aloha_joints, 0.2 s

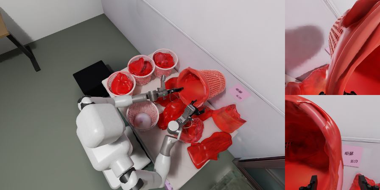R joints 23 22 -31 -104 25 25 -32, 616 -142 686, 100 5 -2, 5 -100 6, 69. L joints -29 9 31 -69 -76 -2 4, 684 61 558, 94 -35 -2, -18 -53 82, 5. Camera 77 -215 1576, 26 37 -89, 81 -58 0
[-0.504, 0.156, 0.544, -1.200, -1.328, -0.039, 0.067, 0.08, 0.404, 0.378, -0.541, -1.813, 0.434, 0.435, -0.552, 0.99]

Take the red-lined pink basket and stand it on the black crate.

[-0.504, 0.156, 0.544, -1.200, -1.328, -0.039, 0.067, 0.00, 0.385, 0.388, -0.538, -1.837, 0.433, 0.438, -0.557, 1.00]
